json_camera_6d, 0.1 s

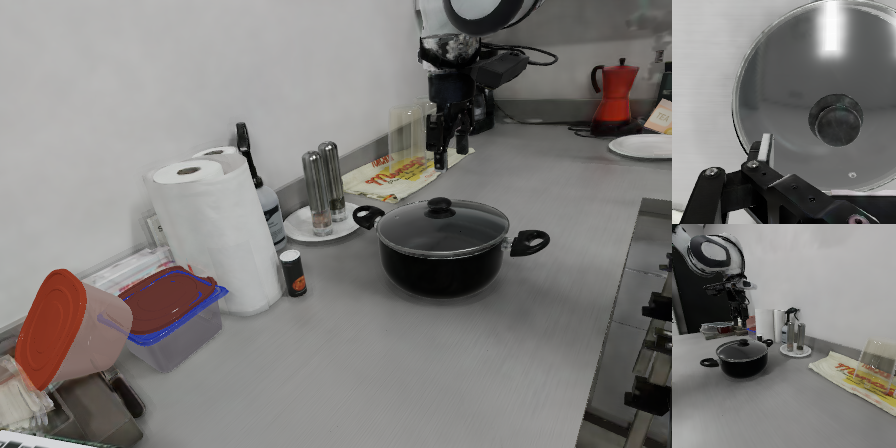R 211 -110 703, 16 87 46, -62 45 -64, 88. Camera 478, -13 -88 -45
{"arm": {"position": [0.211, -0.110, 0.703], "rotation": [0.769, 0.184, -0.613, -0.620, 0.453, -0.641], "gripper": 0.088}}

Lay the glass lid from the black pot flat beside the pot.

{"arm": {"position": [0.195, -0.101, 0.708], "rotation": [0.760, 0.195, -0.620, -0.634, 0.433, -0.641], "gripper": 0.088}}
